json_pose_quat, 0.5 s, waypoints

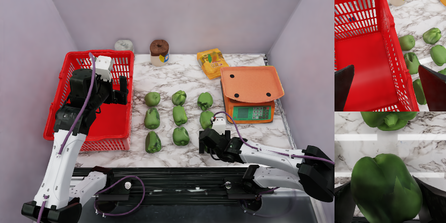R 178 -159 42, 63 4 -78, 5 -100 -1, 84. L 291 245 338, 88 -20 -44, -22 -98 0, 104. Camera -159 45 959, 49 0 -87, 0 -100 0
{"right": {"position": [0.178, -0.159, 0.042], "rotation": [0.012, -0.942, -0.021, -0.335], "gripper": 0.084}, "left": {"position": [0.291, 0.245, 0.338], "rotation": [0.058, 0.842, -0.093, 0.528], "gripper": 0.104}}

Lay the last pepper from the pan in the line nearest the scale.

{"right": {"position": [0.188, -0.158, 0.045], "rotation": [0.003, -0.933, -0.010, -0.360], "gripper": 0.044}, "left": {"rotation": [0.059, 0.843, -0.093, 0.527]}}
